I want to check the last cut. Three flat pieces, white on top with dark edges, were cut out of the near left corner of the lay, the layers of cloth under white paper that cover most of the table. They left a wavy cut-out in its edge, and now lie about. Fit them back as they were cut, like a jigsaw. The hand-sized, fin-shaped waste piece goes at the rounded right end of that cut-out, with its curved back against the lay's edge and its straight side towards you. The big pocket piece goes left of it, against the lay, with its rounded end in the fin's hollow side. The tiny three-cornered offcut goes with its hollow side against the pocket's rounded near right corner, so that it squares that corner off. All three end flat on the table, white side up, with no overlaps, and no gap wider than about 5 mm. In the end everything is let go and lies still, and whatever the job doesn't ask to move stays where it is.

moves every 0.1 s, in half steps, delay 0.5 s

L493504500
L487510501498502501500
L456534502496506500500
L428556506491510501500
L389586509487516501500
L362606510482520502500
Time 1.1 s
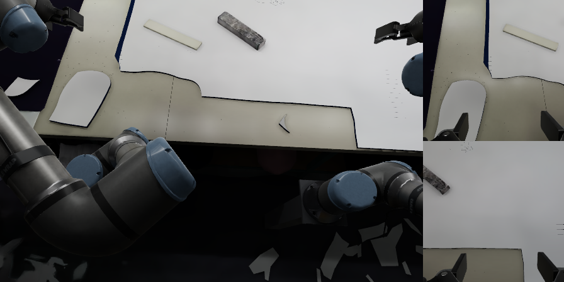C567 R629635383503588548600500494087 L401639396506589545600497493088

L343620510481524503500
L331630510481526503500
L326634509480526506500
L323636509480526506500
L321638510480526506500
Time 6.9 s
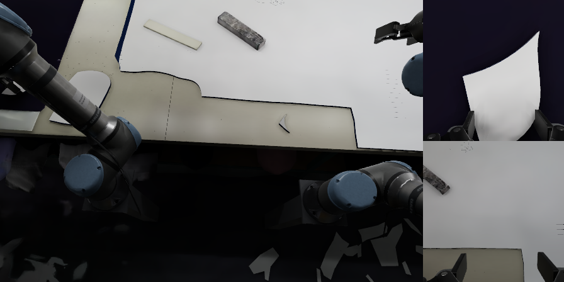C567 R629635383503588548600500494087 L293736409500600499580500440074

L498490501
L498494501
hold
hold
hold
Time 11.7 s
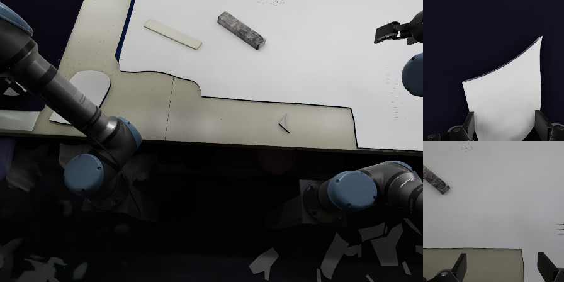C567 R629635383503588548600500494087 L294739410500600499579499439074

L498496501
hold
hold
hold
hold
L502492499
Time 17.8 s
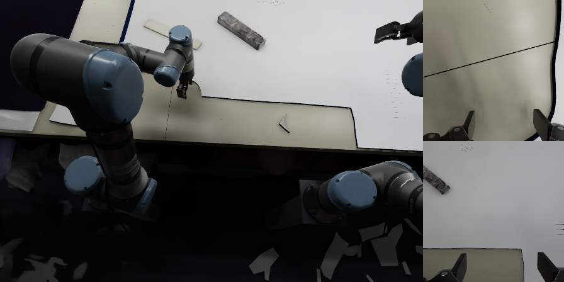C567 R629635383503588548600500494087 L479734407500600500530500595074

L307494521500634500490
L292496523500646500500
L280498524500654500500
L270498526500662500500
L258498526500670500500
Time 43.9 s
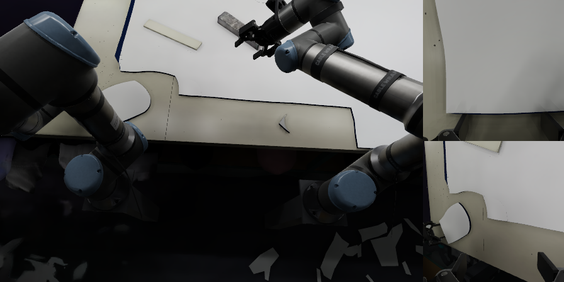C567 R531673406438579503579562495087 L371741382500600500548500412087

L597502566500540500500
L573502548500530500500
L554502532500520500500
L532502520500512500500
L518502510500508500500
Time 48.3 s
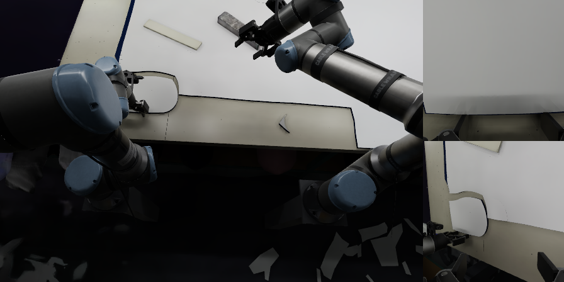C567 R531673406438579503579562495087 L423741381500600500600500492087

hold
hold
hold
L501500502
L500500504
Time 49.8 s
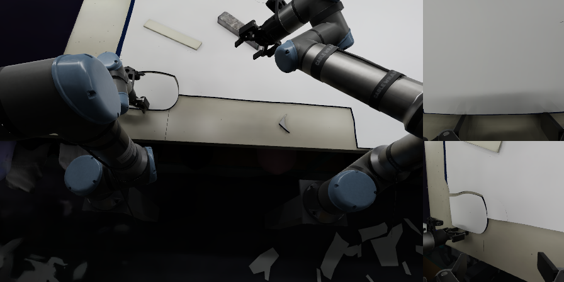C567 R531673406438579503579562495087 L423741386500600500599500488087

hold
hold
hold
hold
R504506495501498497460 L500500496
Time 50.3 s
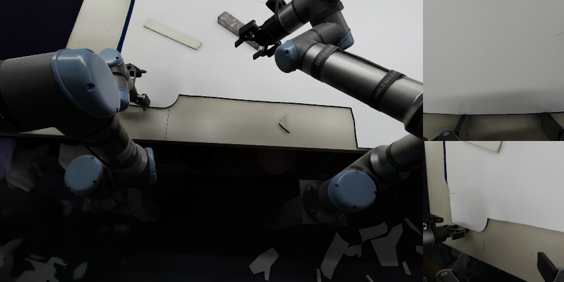C567 R531673406438579503579562495087 L423741389500600500599500486087

R506512491500498496460 L499500491
R522540467499498484460 L498476489
R538568445498498475490 L498452489
R556600417498496463469 L493418493
R571624396499494453484 L489390498
R581642382497494447500 L460386504
R588652373500494443500 L432390508
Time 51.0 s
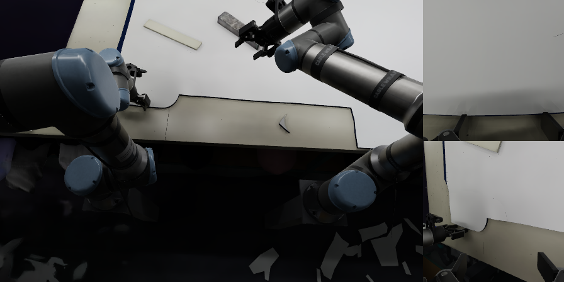C567 R532674405439579503579561496077 L424741389500600500599500485087

R593656370498494442500 L391394515
R594658369500494441500 L358394519
R594656372500494441500 L335392524
R592654373500494441500 L319390525
R579632390501494450500 L315390526
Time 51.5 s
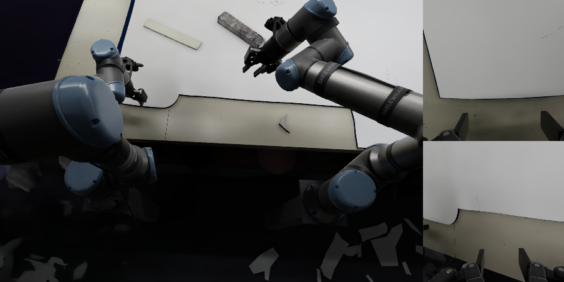C567 R541691391458591501591542497046 L421728388500600500599500485087

R568610409501494457500 L312392525
R547574437501496471500 L336406522
R532546461500498481500 L360420518
R518524479501498490500 L400444511
R510512489 L435464506
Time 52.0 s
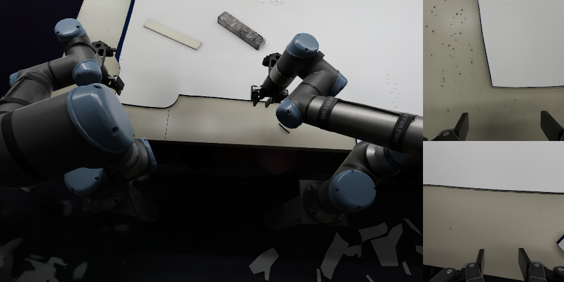C567 R554714372487599499599513500046 L399712392500600500599500485087

R506506494 L463480502
R502502496 L481490500
L490496499
L494498499
hold
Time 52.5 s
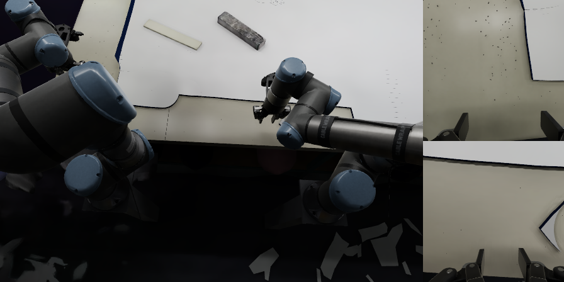C567 R560723365499600500600501501046 L377700395500600500599500485087

hold
hold
hold
hold
R508504505
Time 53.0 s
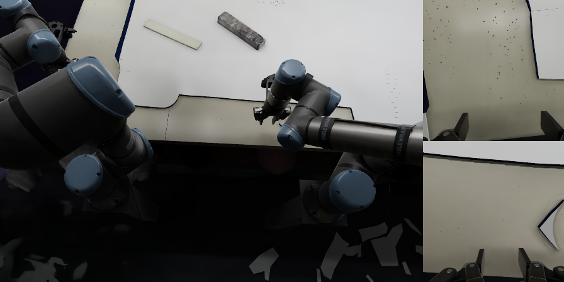C567 R560724364500600500600500502046 L375698395500600500599500485087

R516508506
R547522515500504500500
R575538521
R601552528500506500500
R618560532500506500500
R604552529
R585544522
R558530513
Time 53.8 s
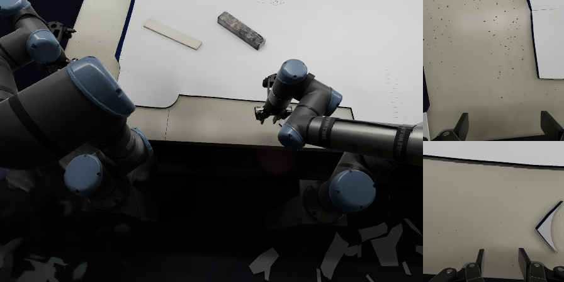C567 R563725365500600500600500501046 L375698395500600500599500485087

R535518506
R518510503
R510506501
R504504500
R503502501
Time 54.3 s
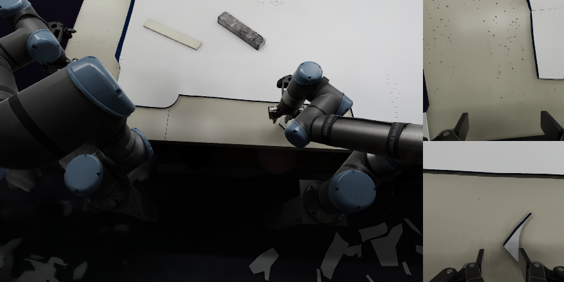C567 R578732370500600500600500499046 L375699395500600500599500485087

hold
hold
hold
hold
hold
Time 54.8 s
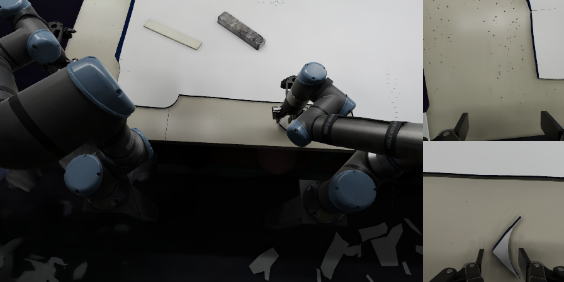C567 R580733370500600500600500499046 L375699395500600500599500485087

R500504500
R500508500
R497518499
R499528498
R499528498
R499524498
R499518498500500500473
R499510498500500500473
R500506500500500500473
hold
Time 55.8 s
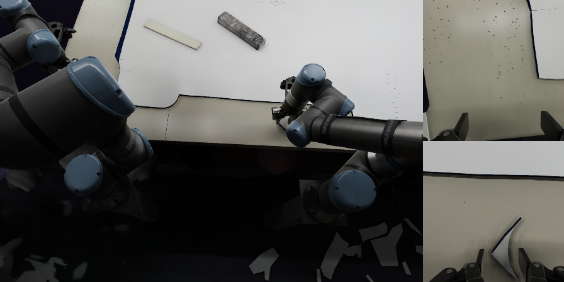C567 R580736370500600500600500498046 L375699395500600500599500485087

R500502500500500500484
hold
hold
hold
R500496500
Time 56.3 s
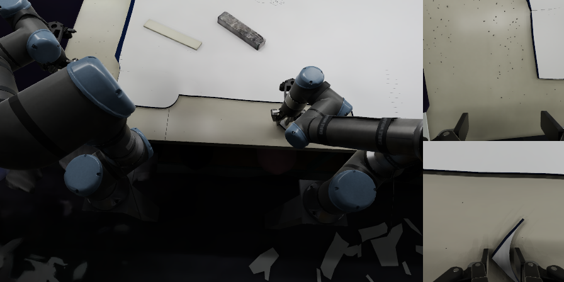C567 R580738370500600500600500498022 L375699395500600500599500485087

R500490500
R500486500
R500482500
R497484502
R497488502
R497492502
R497494502
R497494502
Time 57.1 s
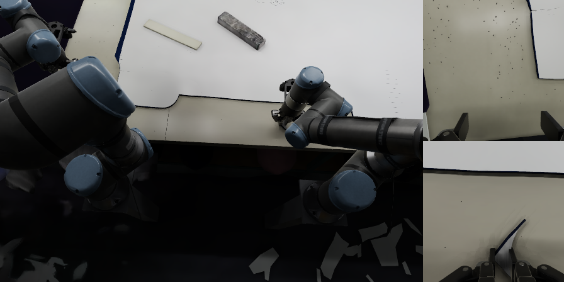C567 R580737370500600500600500498020 L375699395500600500599500485087

R498496504
R499496503
hold
hold
hold
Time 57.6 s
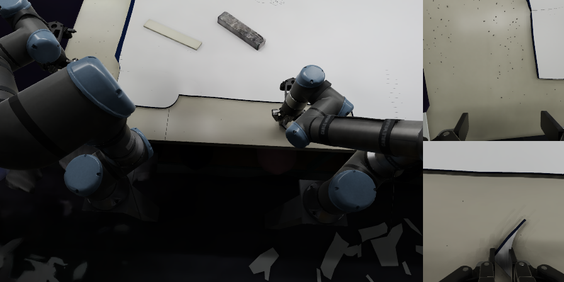C567 R580736370500600500600500498020 L375699395500600500599500485087

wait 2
R494502499499498498500
R488502500500494500500
R460502504500476500500
R432502508500460500500
R391500515500436500500
R361500520500418500500
R337500523500404500500
R323500523499396498500
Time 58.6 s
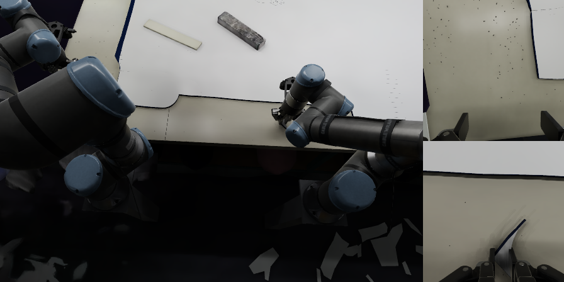C567 R579735370500600500600500500020 L375699395500600500599500485087

R315500523499392498500
R311500523499388498500
R309500524500388500500
R309500524500388500500
R309500524500388500500
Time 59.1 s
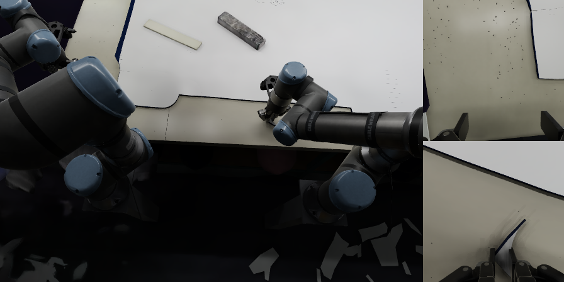C567 R561735373500600500593500537020 L375699395500600500599500485087

R308500523500388500500
R308502523500386500500
R308502523500386500500
R308502523499386498500
R309502524499386498500
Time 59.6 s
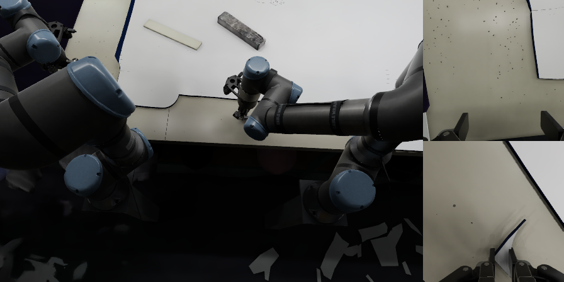C567 R533735377500600500557500582020 L375699395500600500599500485087

R311502523499388498500
R311502523500388500500
R321502521500394500500
R332502519500400500500
R369502514500422500500
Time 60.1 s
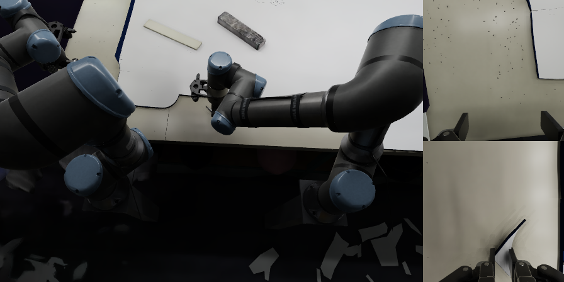C567 R504734381500600500502500600020 L375699395500600500599500485087

R400502511500440500500
R438502506500462500500
R463504502500478500500
R481504500500488500500
R490504499
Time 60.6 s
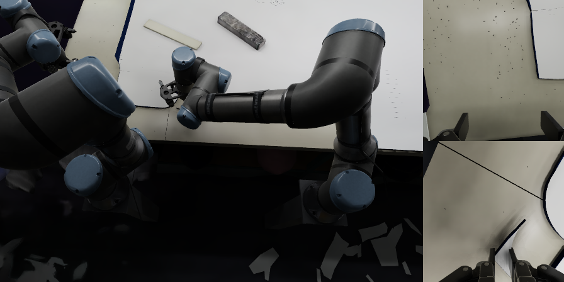C567 R478734385500600500449500586020 L375699395500600500599500485087

R494504499
R496504498
R498504497
hold
hold
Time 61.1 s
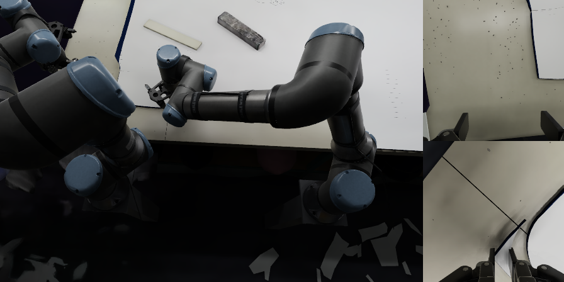C567 R470734386500600500436500577020 L375699395500600500599500485087

hold
hold
hold
R503502501
R501506502
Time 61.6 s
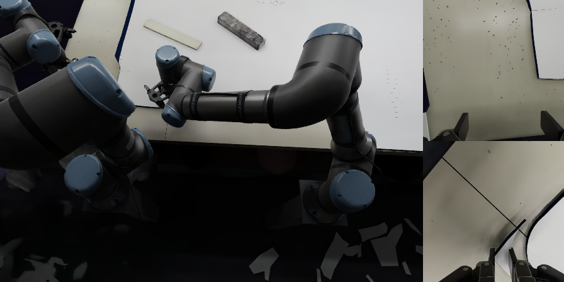C567 R470735386500600500435500576020 L375699395500600500599500485087

R501512502
R501518502
R500518500
R500514500
R500510500499500498513
R500506500499500498513
R500504500500500500513
R500502500500500500513
R498500501
R498498501
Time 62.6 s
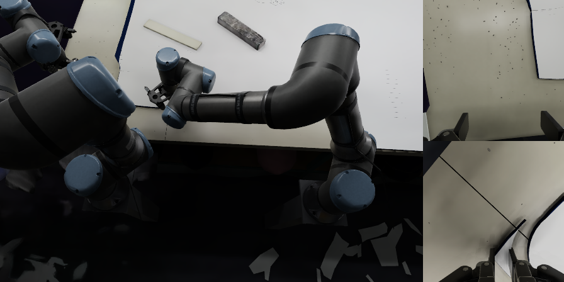C567 R469737386500600500435500576020 L375699395500600500599500485087

R501486502
R501472502
R500468500500510500500
R500468500500518500500
R502474496500556500500
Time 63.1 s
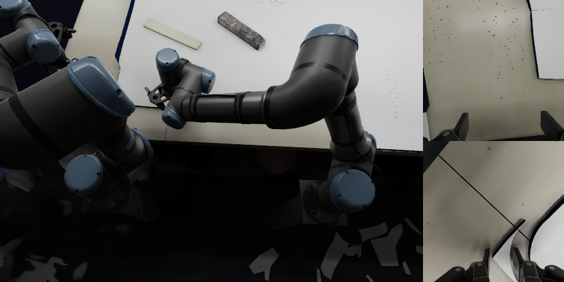C567 R470737386500600500435500576033 L375699395500600500599500485087

R504482495500588500500
R506488491500622500500
R507492488500646500500
R510496486500660500500
R509496487502666499500
R509496487502668499500
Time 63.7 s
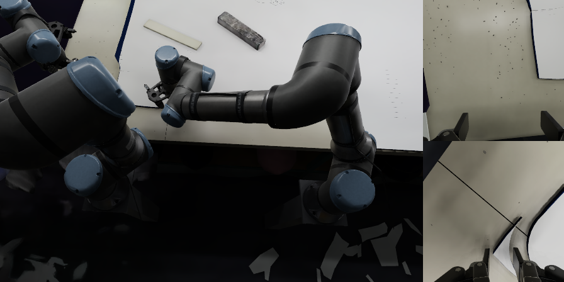C567 R470734386501600500446501584033 L375699395500600500599500485087

R509496487502666499500
R507496488500638500500
R506496491501612502500
R505496492501574502500
R504496495501544502500
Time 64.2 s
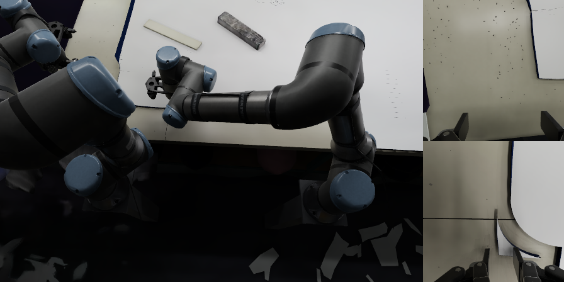C567 R471734384501600499521501598033 L375699395500600500599500485087

R502496496500522500500
R502496499500510500500
R502496499
R502496499
R500496500
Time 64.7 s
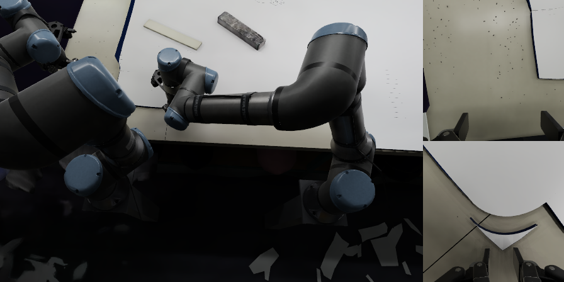C567 R472734383500600500574500568033 L375699395500600500599500485087

R500496500
hold
hold
hold
hold
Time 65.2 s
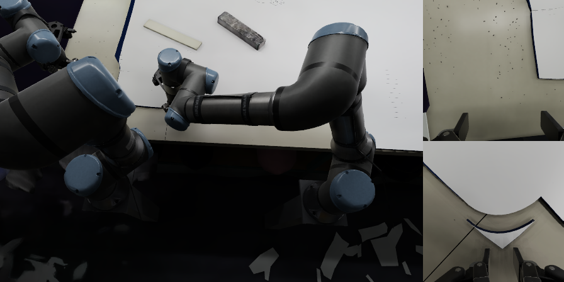C567 R472734382500600499577500564033 L375699395500600500599500485087

hold
R500506500
R500510500
R499522503
R502534503
R500536504500498500500
R500532507
R494522513
R489516519500496500500
R481510526500494500500
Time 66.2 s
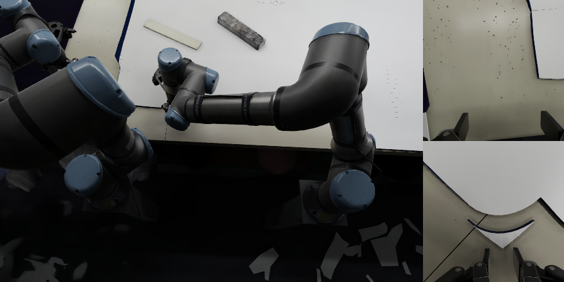C567 R472734382500600500576500564033 L375699395500600500599500485087

R475506532500494500500
R477506531499494498500
R479504530
R483504522
R489504516
